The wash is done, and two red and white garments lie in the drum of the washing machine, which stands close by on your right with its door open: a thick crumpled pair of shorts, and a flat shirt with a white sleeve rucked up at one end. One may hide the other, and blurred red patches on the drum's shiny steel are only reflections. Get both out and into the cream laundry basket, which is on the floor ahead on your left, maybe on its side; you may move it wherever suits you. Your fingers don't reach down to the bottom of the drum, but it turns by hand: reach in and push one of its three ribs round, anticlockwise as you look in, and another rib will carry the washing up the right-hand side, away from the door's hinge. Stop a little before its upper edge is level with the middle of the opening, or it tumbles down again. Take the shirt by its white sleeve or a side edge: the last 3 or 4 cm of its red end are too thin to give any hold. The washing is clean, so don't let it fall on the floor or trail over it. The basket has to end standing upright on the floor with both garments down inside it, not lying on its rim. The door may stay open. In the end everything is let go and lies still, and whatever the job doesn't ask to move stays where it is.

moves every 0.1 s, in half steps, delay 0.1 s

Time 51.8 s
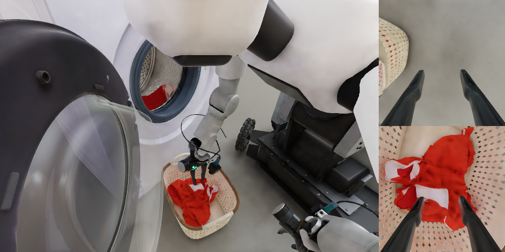C538 R510648353500590456429469437041e532575388 L568638301490595529569528433040e572562264

R499440513480484531500
R482430516482490540500
R467424520487498549500
R456424526490510552500
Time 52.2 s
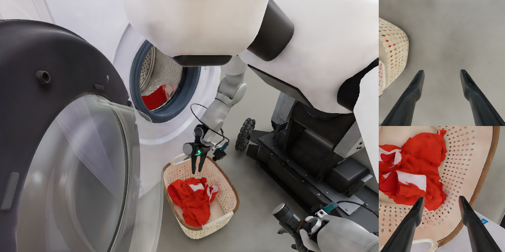C538 R506633355478580444448442438041e541570399 L568638301490595529569528433040e572562264

R449424528490518552500
R445422530488524552500e522472529
R442420532487530549500e518476523
R445418535485534544500
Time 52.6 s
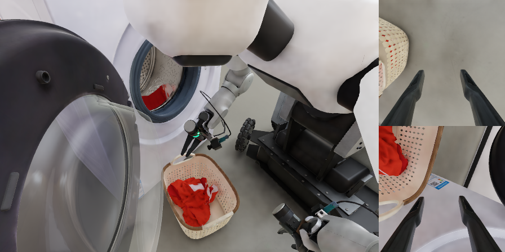C538 R495618360444561444463421450041e546565404 L568638301490595529569528433040e572562264

R446414538482536540500
R448414543481538538500
R451412546479542537500
R452416553478544534500
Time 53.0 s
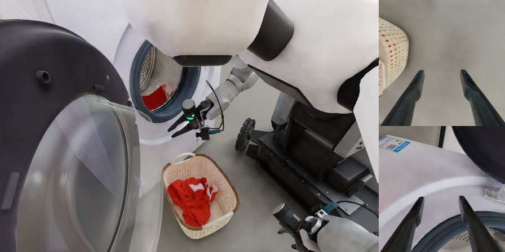C538 R484599368415532458479407471041e551562405 L568638301490595529569528433040e572562264

R453418558478544534500
R452426564480546531500
R453432567477548527500
R461442568474550524500
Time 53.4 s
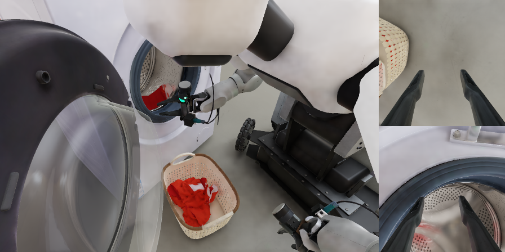C538 R474582382401506487495401491041e553563402 L568638301490595529569528433040e572562264

R472450569473550521500e488518484
R484458567472548518500e489514486
R492462564470546518500
R500468564467546516500
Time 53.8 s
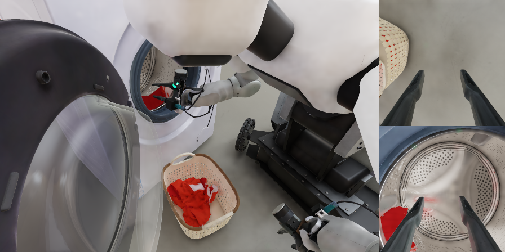C538 R469572398405492529512402513041e551567397 L568638301490595529569528433040e572562264

R507470560467544516500
R511476551472538514500e489508495
R512482542475532513500e487504505
R508484532480524511500
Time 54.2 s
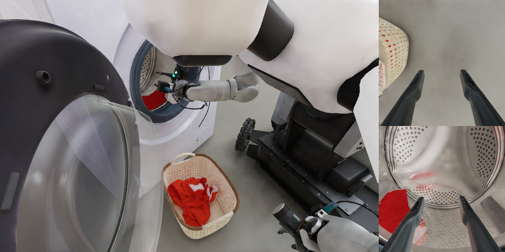C538 R471567409418493557528408529041e550570394 L568638301490595529569528433040e572562264

R508486527485520509500
R504494515491512505500
R503498503e497498507
Re500496511
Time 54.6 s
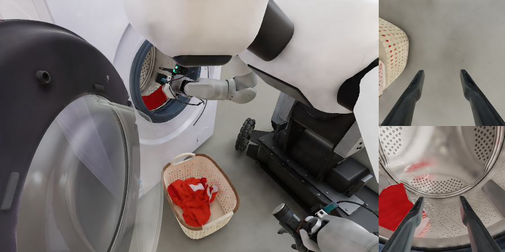C538 R472565413424494565535412532041e548570394 L568638301490595529569528433040e572562264

hold
hold
hold
R500486515508510512486
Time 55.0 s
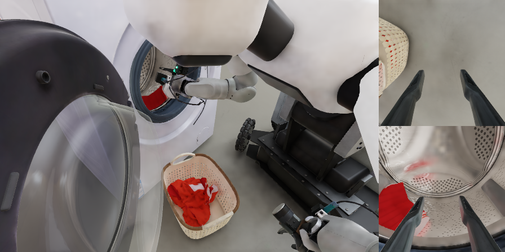C538 R472565413424494565534412532041e548570394 L568638301490595529569528433040e572562264

R503474532517522527486
R506464542525532533478
R509460543530538535485
R511462544535540529480
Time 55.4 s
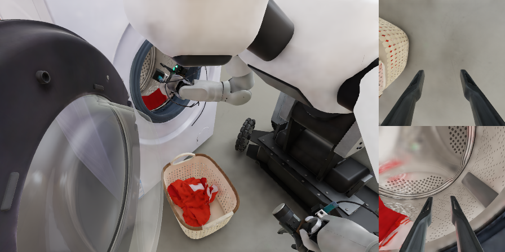C538 R474558421444465576558419506014e542573393 L568638301490595529569528433040e572562264

R513466545538542519486e456510500
R512474547538546508500
R510482546538548497500
R508488547535550489500
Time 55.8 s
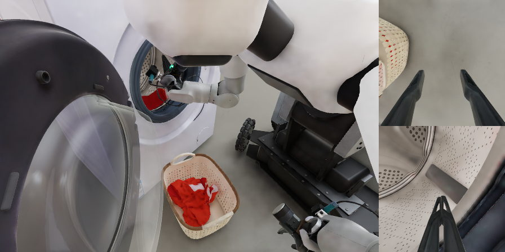C538 R477552430473440575557427462000e533574392 L568638301490595529569528433040e572562264

R507494549531552485500
R505492548524552480500
R505490548519554478500
R506488551512556477500
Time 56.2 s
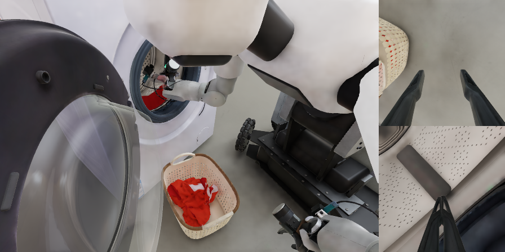C538 R478551440491428569525432431000e524573395 L568638301490595529569528433040e572562264

R503486554506556476500
R505490559493556477500
R509494563483556479500
R514500567472550483500
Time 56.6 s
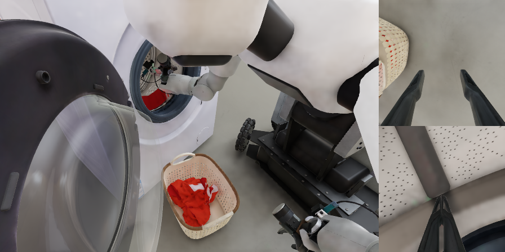C538 R479550451505430571487429431000e517570399 L568638301490595529569528433041e572562264

R518504573463546490500
R523506571455540502500
R528504571451534513500
R526488555462524522500
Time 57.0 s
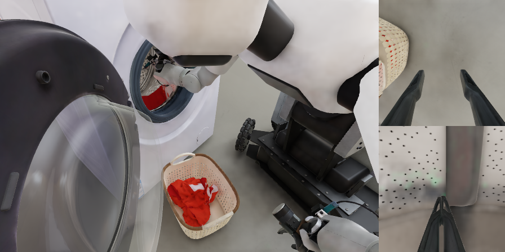C538 R484552469531458585465412469000e508564403 L568638301490595529569528433041e572562264

R522472538474518530500
R510468517490510524500
R500468504502502514500
R496472498505500509500
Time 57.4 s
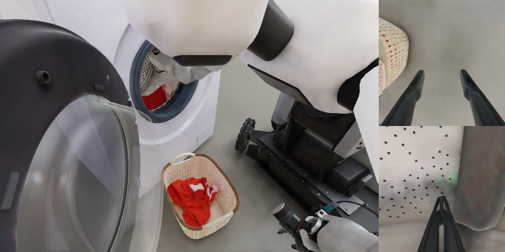C538 R487546473543473586478404480000e503559405 L568638301490595529569528433041e572562264

R493470495506500507500
R491468492507500505500
R490466489509498504500
R487456485515498500500
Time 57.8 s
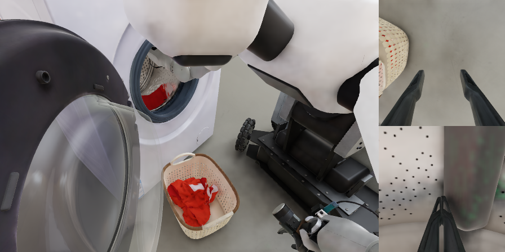C538 R485540472543471585482405476000e502558406 L568638301490595529569528433041e572562264

R484452482518498495500
R480446476523500488500
R478442471525500483500
R477446468527500479500
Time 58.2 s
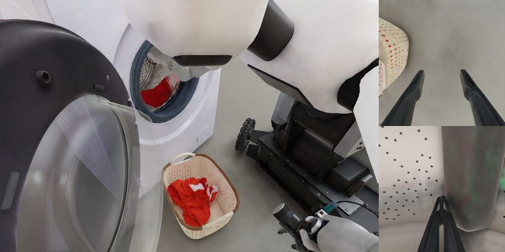C538 R481530467539455580475411462000e502557406 L568638301490595529569528433041e572562264

R480450467527502479500
R481458470523502482500
R483464473522502485500
R486472477519500491500
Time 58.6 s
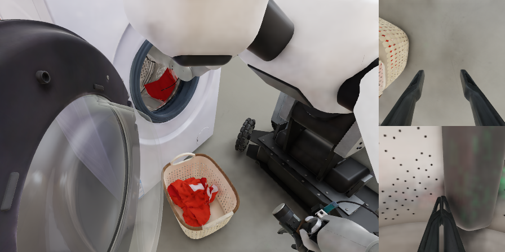C538 R477522461533439572464421450000e502557407 L568638301490595529569528433041e572562264

R485474478516498494500
R481496479507492494500e493508486
R477518479500490496500e494516478
R482560492479488504514
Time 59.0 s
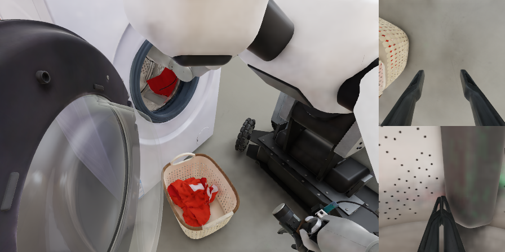C538 R473519457527431568462428442000e502558406 L568638301490595529569528433041e572562264

R485584500467486510514
R496602509455488517525
R508612517446490524516
R514614513445494530520
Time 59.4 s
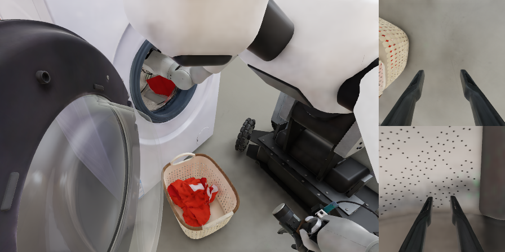C538 R471538458525456586475411462024e501562399 L568638301490595529569528433041e572562264

R518610508448500534514
R519608502447502536507
R519608497449504537500
R516592494458506532500
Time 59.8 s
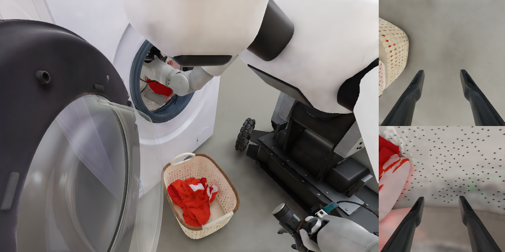C538 R476565460531505595504400504041e500565392 L568638301490595529569528433041e572562264

R513578490465508526500
R511562490471508522500
R509552489477506518500
R505528493487504510500
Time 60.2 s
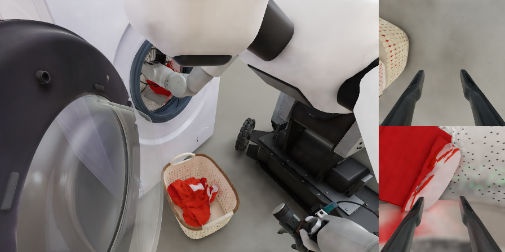C538 R478578458532532589521406526041e499565389 L568638301490595529569528433041e572562264

R501508498
hold
hold
hold
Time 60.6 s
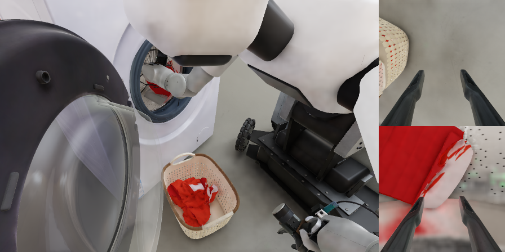C538 R478580457532533589522406527041e499565389 L568638301490595529569528433041e572562264

R506508522504506515500
R511518544508512527500
R519518556509514530500
R521518562510514533500
R519516552506506520500
